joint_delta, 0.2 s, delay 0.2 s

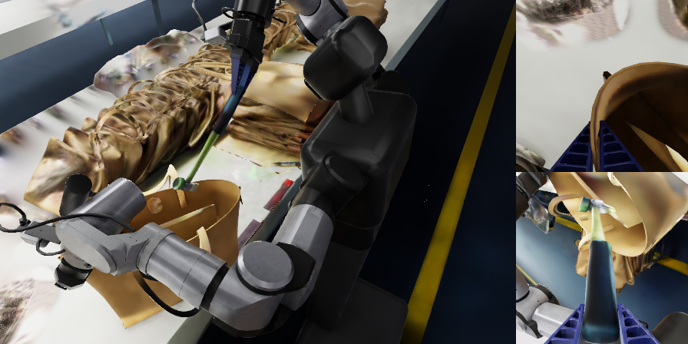R joints -129 -46 52 -72 -137 83 -14, 261 128 501, -8 70 -71, 1 -71 -70, 29. L joints 62 99 79 -92 97 68 74, 389 569 267, 54 17 -82, 30 -96 0, 8. Camera -115 662 919, 36 -59 -72, -86 -51 -1

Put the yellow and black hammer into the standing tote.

R448704418607668497671471 L500500500500500500500492
